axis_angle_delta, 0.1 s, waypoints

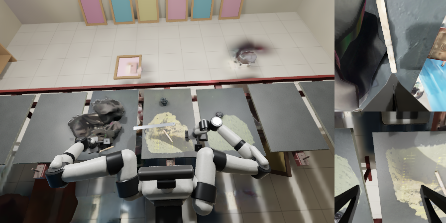R 305 -179 131, -1 2 -100, 2 100 2, 89. L 297 476 43, 1 0 -100, -98 -19 -1, 0. Camera -131 -14 1196, 53 1 -85, -3 -100 -2

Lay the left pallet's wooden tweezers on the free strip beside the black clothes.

right position: -0.2 0.1 -0.2; rotation: 0.96 -0.27 0.07 0.1
left position: -0.1 -0.1 -0.2; rotation: -0.43 0.51 -0.75 1.1
